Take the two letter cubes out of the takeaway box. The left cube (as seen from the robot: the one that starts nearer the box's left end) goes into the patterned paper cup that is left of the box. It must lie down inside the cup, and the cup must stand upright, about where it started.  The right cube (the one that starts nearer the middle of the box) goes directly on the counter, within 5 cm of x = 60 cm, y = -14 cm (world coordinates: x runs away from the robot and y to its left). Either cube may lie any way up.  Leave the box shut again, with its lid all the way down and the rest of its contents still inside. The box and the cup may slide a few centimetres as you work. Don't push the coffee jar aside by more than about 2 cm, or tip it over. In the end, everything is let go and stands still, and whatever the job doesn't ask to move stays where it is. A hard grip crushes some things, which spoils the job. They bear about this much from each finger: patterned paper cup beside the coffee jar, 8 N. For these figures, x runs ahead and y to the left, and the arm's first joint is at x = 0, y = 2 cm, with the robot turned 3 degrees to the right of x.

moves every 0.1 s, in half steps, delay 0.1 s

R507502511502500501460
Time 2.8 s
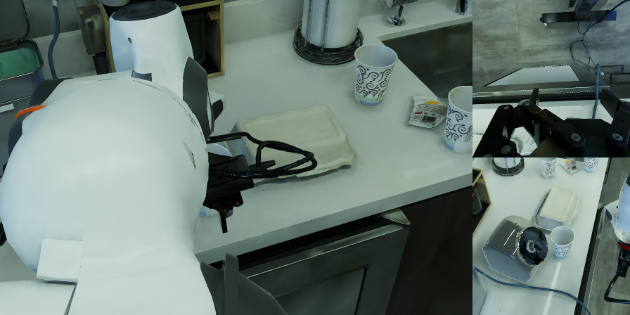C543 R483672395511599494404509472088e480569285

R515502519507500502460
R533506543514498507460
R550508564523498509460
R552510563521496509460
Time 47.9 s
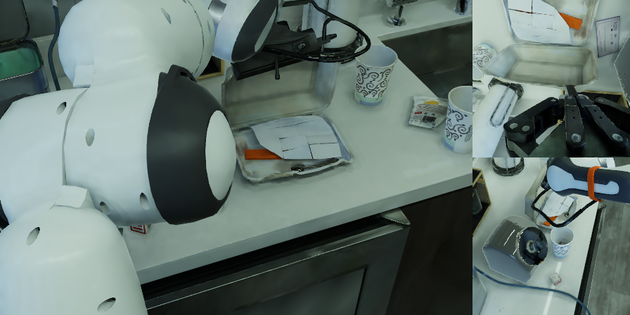C543 R504661490503587550405517475000e471586345

R522492540501490498500
R519492535501492498500
R513494528500494498500
R507494521
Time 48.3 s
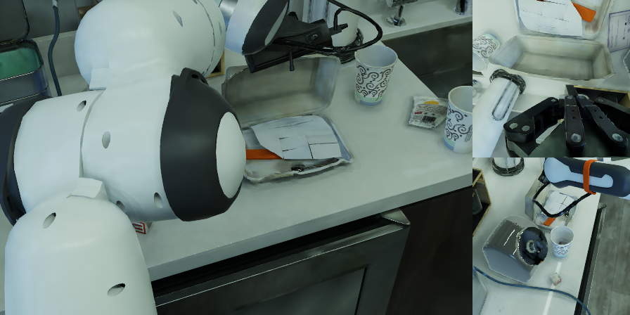C543 R509659496502585552406520471000e473590350

R504494517500496500500
R504494517500494500500
R506494517
R510494516500494500500
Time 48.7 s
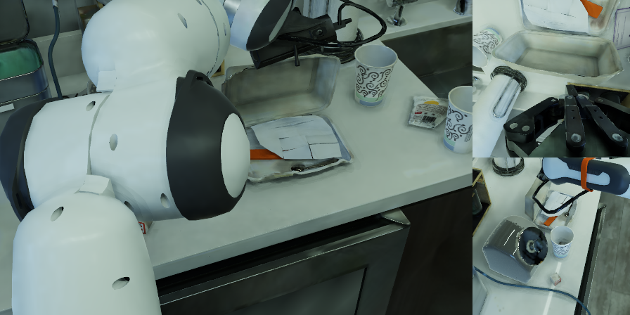C543 R510659499502585553407520470000e474593352

R507496513
R502496508
R497498505
R494498501
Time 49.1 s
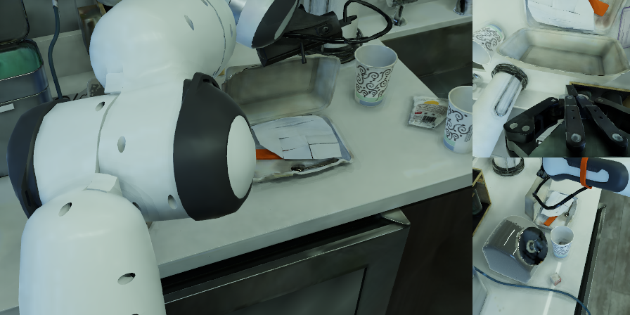C543 R512659501501584553407521469000e475594353

R494498499
R496498499
R498498499
hold
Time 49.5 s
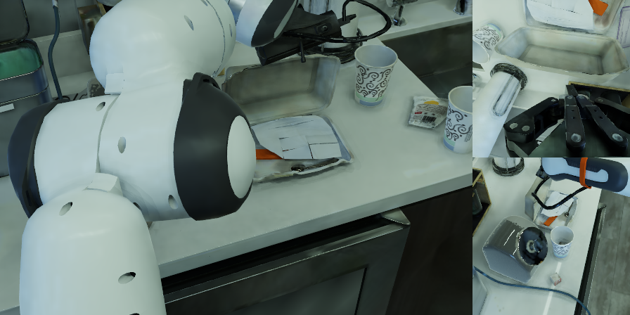C543 R511659501501585553407521468000e475594354

hold
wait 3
R497504511
R493508522
R487522546
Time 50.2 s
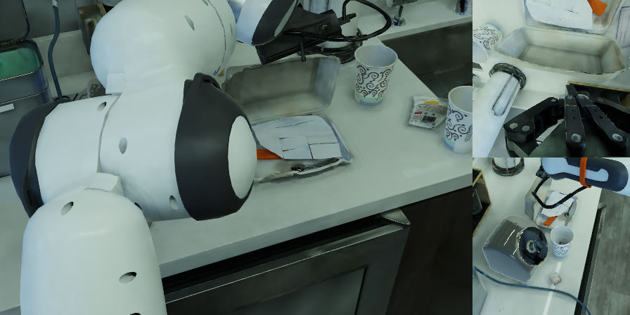C543 R511659501500585553408520467000e475595354

R483536566500500500500
R486534561
R491552556
R493566547
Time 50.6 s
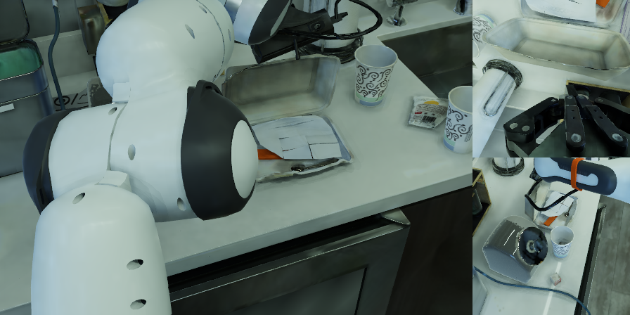C543 R508663507499585552409521465000e476601359

R504550509500506500500
R517530475500506498500
R528508444496508501500
R533498416492506502500
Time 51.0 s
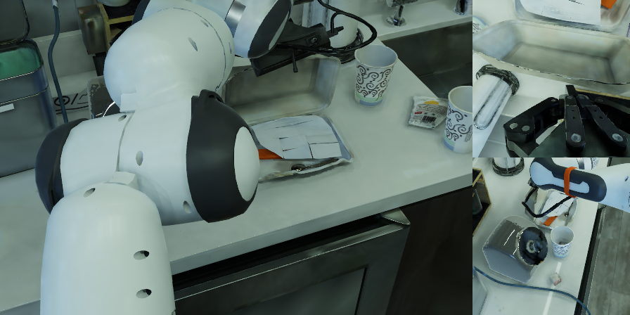C543 R509672509500586551409520465000e477605362

R530496410490506502500
R529506398486504503500
R525518391483504504500
R523528390481502505500
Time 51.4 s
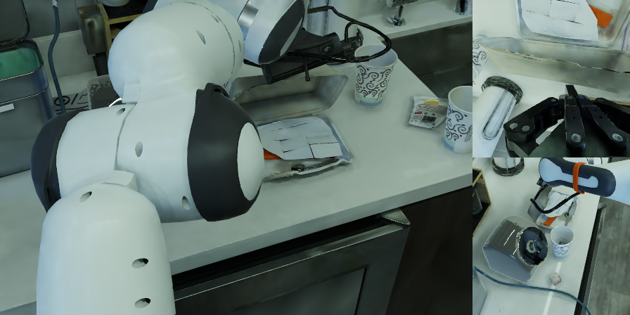C543 R514673501499588547407517467000e477600359

R521546392478502503500
R521558398478502501500
R516556412479502499500
R512562423481502498500
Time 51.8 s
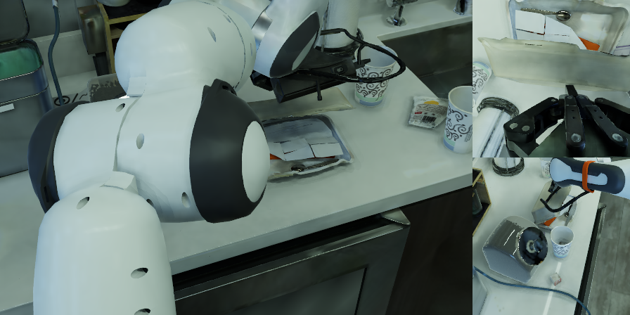C543 R517680490497592539406511467000e478597355

R510566432481502498500
R511562442481500498500
R511560452481500498500
R510548467487500497500
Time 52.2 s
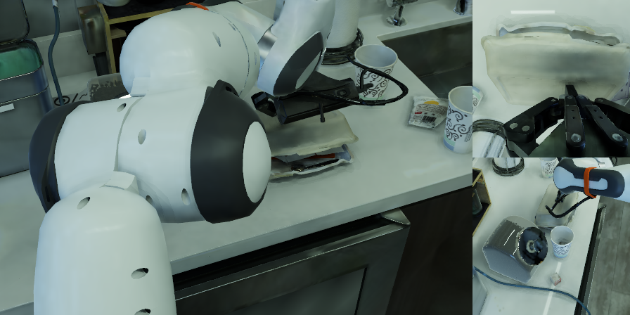C543 R518689483495595531406506466000e479597356

R509540477491500496500
R506532484495500495500
R507528486497500495500
R507518488
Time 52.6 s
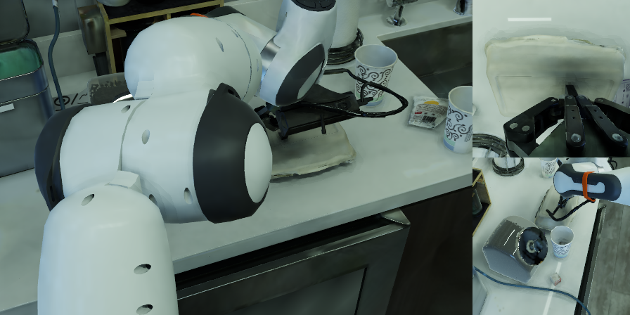C543 R519695480495596527406505466000e479598357

R508514490
R507502488499500494500
R507492488499500494500
R503460479498500492540
R497430472498500490540
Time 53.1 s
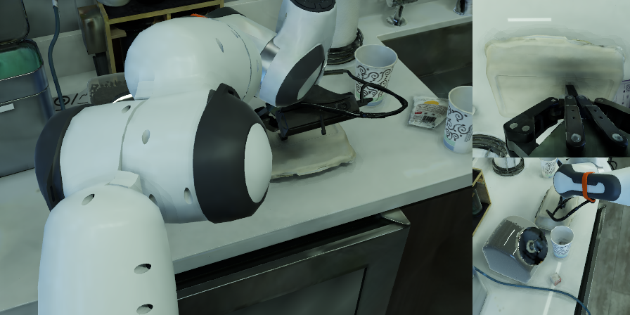C543 R519695480495596527406505466001e479598357

R474402451490502492540
R450384430485502496540
R432380416479504499540
R426382409477506499540
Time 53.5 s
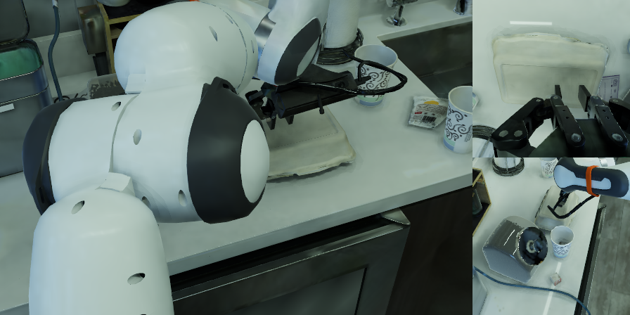C543 R515684477496597523407505463036e478593353

R432398407479506499540
R442410411479508499537
R459436425483508498528
R475456438487508497518
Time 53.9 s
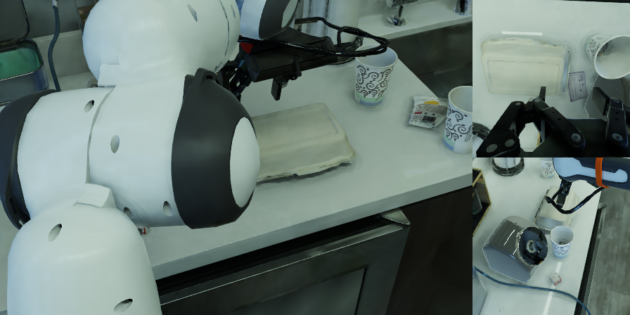C543 R504667468494599514408500462074e475586345

R491480455492508494508
R502494465494508493500
R505502470496508493500
R506504474497508495500
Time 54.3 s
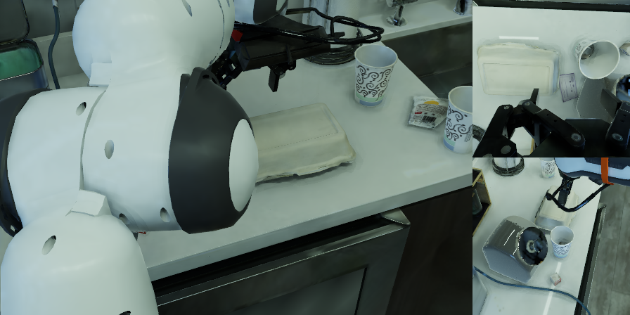C543 R501663465494599511408498462088e475584342

R504502474497508495500
R505500476497508495500
R501498479499506496500
R501498485
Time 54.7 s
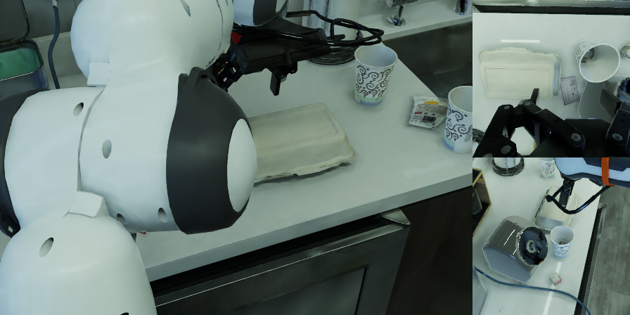C543 R502664463495599509407499464087e475583341

R500498492
hold
R503500505
R502502508
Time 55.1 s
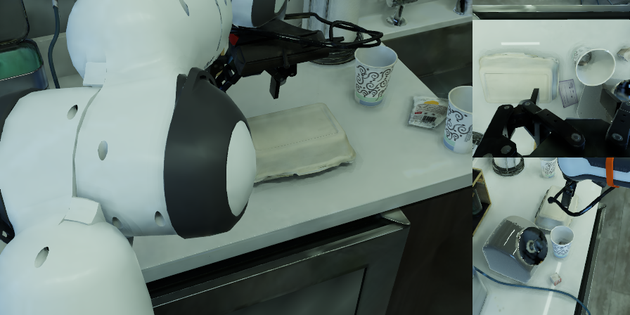C543 R502663461496600509406499465087e474582339

R502502508
R500502508
R501500506
R501500504
